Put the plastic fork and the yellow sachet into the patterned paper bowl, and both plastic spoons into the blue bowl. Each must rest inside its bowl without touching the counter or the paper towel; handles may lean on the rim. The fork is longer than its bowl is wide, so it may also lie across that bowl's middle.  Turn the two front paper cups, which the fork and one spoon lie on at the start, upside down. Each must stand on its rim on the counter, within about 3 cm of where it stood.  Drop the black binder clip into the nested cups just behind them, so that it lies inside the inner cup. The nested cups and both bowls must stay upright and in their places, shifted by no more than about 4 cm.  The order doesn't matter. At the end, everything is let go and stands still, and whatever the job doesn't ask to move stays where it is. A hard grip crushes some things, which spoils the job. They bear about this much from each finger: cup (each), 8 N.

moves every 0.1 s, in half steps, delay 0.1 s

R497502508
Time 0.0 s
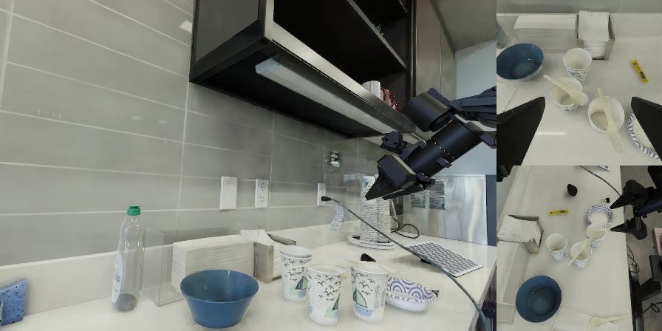C496 R573504384450566556575500566086

R485510534
R472522569
R462536601499502499500
R460552631
R467570652499504501500
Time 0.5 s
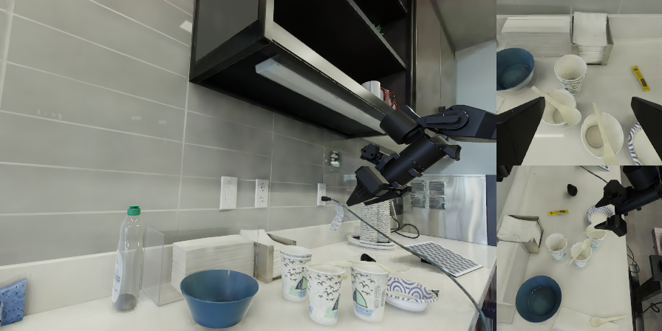C496 R568510399451567556575500566086

R480588668
R497604677500504500500
R514618674500504500500
R529626664
R542626649500502503500
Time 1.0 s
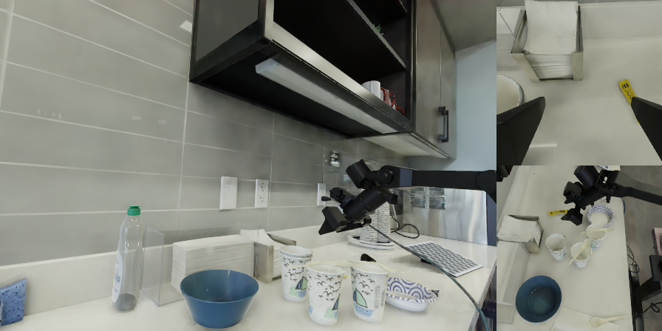C496 R567537441452567557577502563086

R548618624503502503500
R550604597
R539582568
R524548538500502500500
R510518516
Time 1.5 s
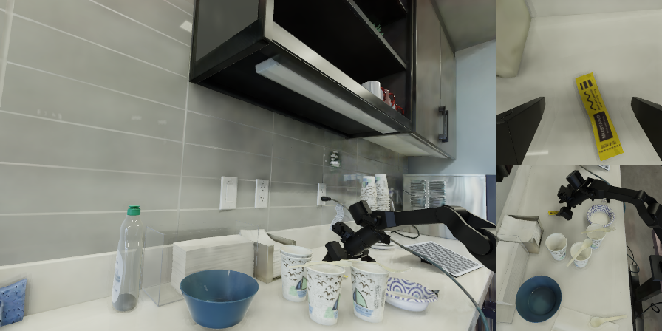C496 R578564466452566558579503562086

hold
hold
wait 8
R497506503501500501490
R493514507500500500490
R491520508499500501488
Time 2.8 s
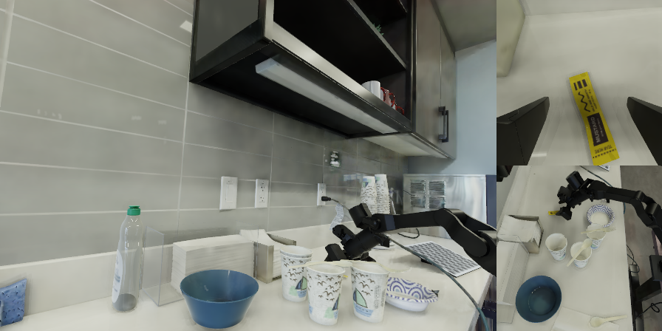C496 R578565468452565559579502562075

R493518510499500501492
R493520510500500500487
R490520510500500500494
R493518510500500500490
R491516508
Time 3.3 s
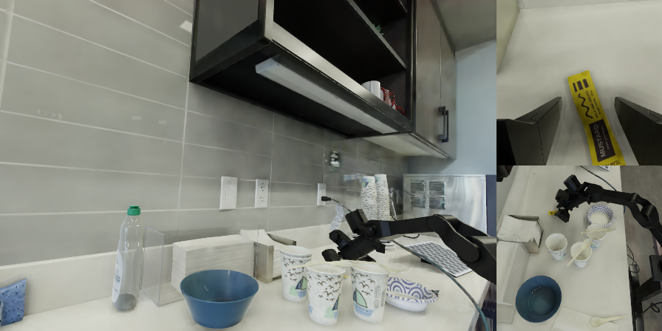C496 R576570470452566558579503561053

R493512507
R494512506
R496508504500500500472
R499508501500500500472
R497506500500500500485
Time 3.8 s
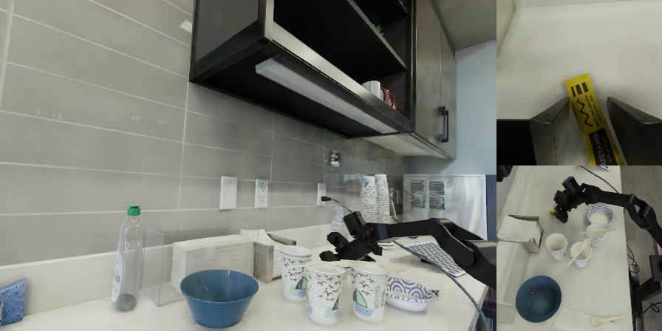C496 R575572472452565559579502561031

R499508499
R500508497
R501508499
R500494500497500500506
R500480500
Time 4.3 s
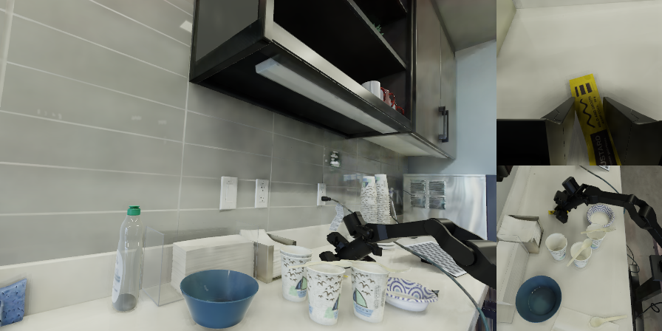C496 R575572472452565559579503561026

R504458499506500503500
R503436497516500504500
R523422492527500510500
R543420484534500512500
R555424479537500515500
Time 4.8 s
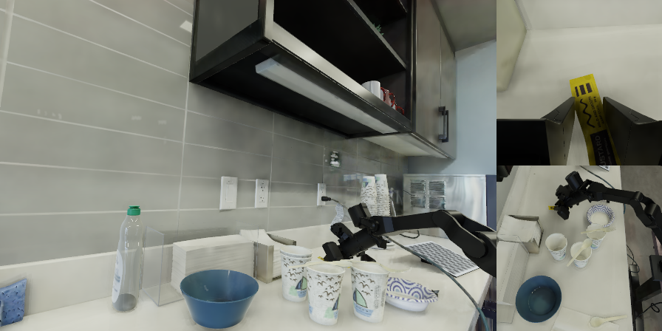C496 R576563470450560563579501561026

R558420477537500515500
R531450483523500509500
R510478493510500502500
R497494497
R500496500
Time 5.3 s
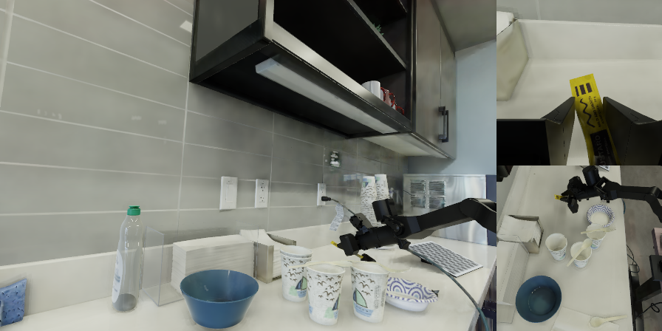C496 R586549467446539574579494561026

R501492501
R500492500
R500496500
hold
hold
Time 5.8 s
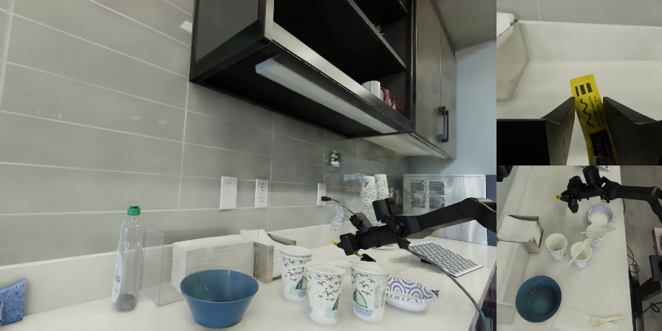C496 R586549467446539575579494561026

hold
R507498490497500500500
R526500464490504496500
R547504428482506493500
R565510395476508490500
R572518371475510488500
R568528358472510488500
